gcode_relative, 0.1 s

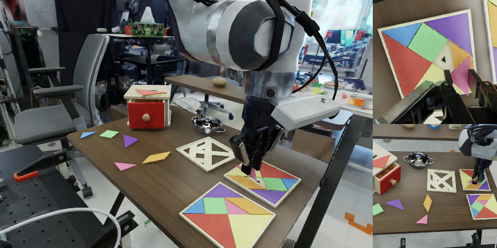R 636 -176 43, 2 0 -100, -98 20 -2, 28. Camera 249 -348 318, 65 64 -41, 71 -70 4

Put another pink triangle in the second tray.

G91 G1 X0.8 Y-0.8 Z-3.1 A0.0 B0.0 C1.2 S0.8
